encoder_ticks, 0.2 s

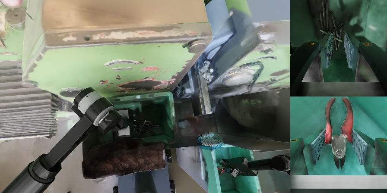R joints -48 -4 -100 105 58 -139, 161 -466 51, -26 27 -92, 71 70 0, 41. L joints -6 92 -45 80 -88 43, 473 43 324, 0 -13 -99, 100 0 0, 19. Camera 459 26 1037, 18 -6 -98, -8 -100 5
1507,2002,905,3239,2706,469,41,1980,3092,1533,2962,1041,2532,19

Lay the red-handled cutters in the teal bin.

1481,2037,938,3241,2682,460,0,1976,3091,1531,2960,1042,2532,21
